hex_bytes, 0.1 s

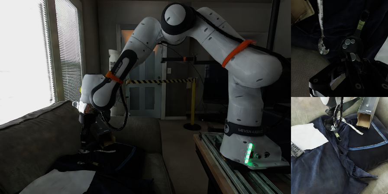R -302 334 647, -20 98 3, 23 8 -97, 17. Camera 535, 0 16 99, 100 0 0

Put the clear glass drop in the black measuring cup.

8028027FB800800800FFF
